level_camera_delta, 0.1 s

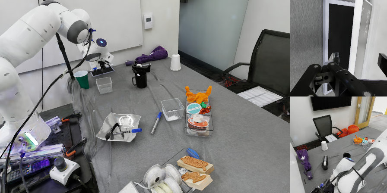R -408 570 1302, -31 75 59, -36 -66 66, 65. Camera 635, -4 57 82, 100 7 0

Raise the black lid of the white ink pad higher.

R496494519500502501501
